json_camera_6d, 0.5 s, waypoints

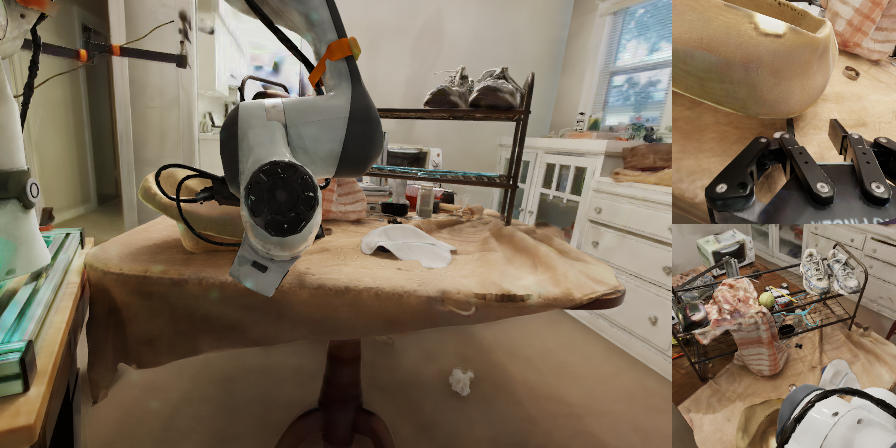R -99 44 675, -15 19 97, 95 -26 20, 40. Camera 238, 6 -97 -23
{"arm": {"position": [-0.099, 0.044, 0.675], "rotation": [-0.286, -0.947, 0.146, 0.947, -0.255, 0.197], "gripper": 0.040}}

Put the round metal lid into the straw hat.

{"arm": {"position": [-0.063, -0.022, 0.656], "rotation": [-0.450, -0.830, 0.328, 0.870, -0.326, 0.370], "gripper": 0.040}}
